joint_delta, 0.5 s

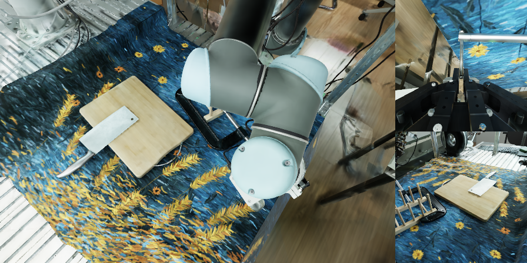R joints 19 -64 76 -72 -69 34, 398 380 85, -54 19 -82, -34 -94 0, 9. Camera 737 296 655, -41 -28 -87, -61 79 3

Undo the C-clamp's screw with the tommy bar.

R480548447572522459491
